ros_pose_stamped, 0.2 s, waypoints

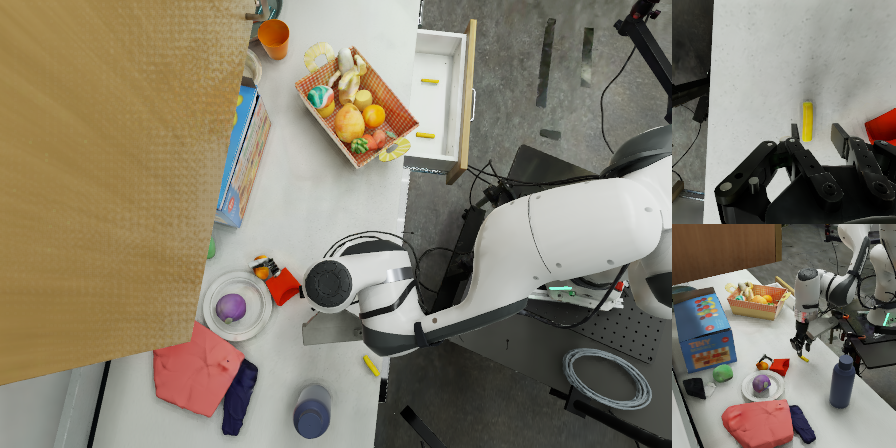R 519 311 46, 0 0 -100, 88 48 0, 42. Camera 496 343 995, 8 -18 -98, -91 -41 0
pose: {position: {x: 0.5189, y: 0.3114, z: 0.0458}, orientation: {x: 0.509, y: 0.861, z: -0.001, w: 0.001}}
gripper: {position: 0.0418}

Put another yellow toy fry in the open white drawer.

pose: {position: {x: 0.5167, y: 0.3076, z: 0.0311}, orientation: {x: 0.501, y: 0.866, z: -0.002, w: -0.002}}
gripper: {position: 0.0416}
